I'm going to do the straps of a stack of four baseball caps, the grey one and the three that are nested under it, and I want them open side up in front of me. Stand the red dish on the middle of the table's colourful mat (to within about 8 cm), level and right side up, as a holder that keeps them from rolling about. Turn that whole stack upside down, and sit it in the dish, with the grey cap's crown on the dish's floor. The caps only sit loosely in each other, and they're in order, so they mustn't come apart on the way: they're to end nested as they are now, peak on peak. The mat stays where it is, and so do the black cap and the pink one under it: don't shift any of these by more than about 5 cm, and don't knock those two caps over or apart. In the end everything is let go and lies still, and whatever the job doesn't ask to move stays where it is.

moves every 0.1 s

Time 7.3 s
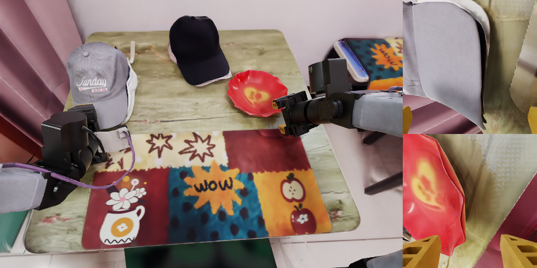C558 R558626346478584550532555423047 L432624334483551584506586449092

R501490513504502499500 L507496510
R501491512504502499500 L507496510
R501491511504502499500 L507497510
R501491511503502499500 L507496510
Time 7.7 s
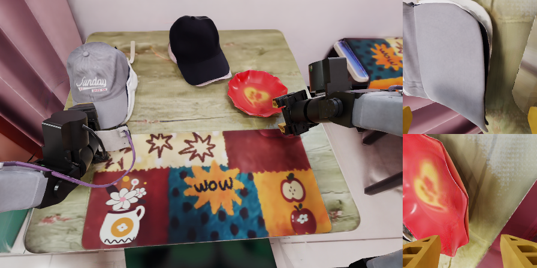C558 R558626347478583551532556423047 L432624336483550585506586450092

R501492510503502499500 L505497508
R501495507 L504499503
R501499502 L503502500
L502503499
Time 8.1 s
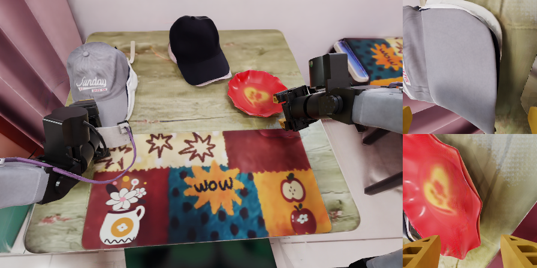C558 R558624350480582554531557424047 L433623337484550585506587450092

hold
hold
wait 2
R498504502 L499500504
R498508504498499500500 L499500507
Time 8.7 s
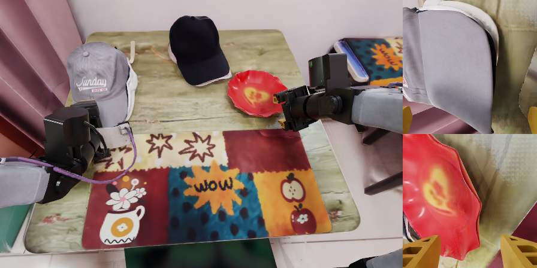C558 R558624350480582553531557424047 L433623337485551585506586450092

R496513507497499499500 L498500513
R496515509497499499500 L497499517
R495515509497499499500 L495499520
R496515508497499500500 L493500520
